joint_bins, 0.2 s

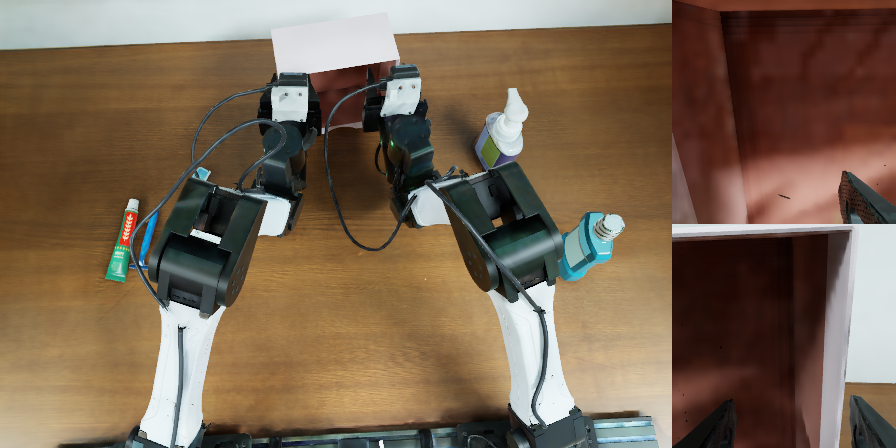R joints 20 138 72 65 16 1, 593 -87 110, 100 7 0, 7 -100 -1, 54. L joints -23 139 74 66 -19 3, 587 73 115, 100 -4 1, -4 -100 -1, 52. Camera 22 29 899, 36 -2 -93, -5 -100 0

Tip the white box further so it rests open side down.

128 109 125 92 128 131 154 125 109 123 94 133 120 157
